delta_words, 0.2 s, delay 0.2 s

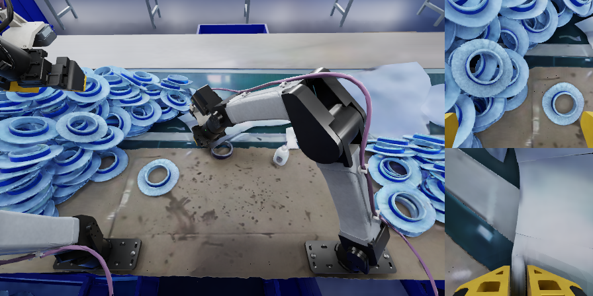R -82 546 448, -41 86 30, 81 20 56, 8. L -363 254 360, 0 88 47, 100 0 0, 93. Camera 573, -1 80 60, 100 1 0

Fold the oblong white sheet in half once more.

R right 4 up 34 away 6 tipnear 9 ccw 1 tipleft 22 close 8 L right 0
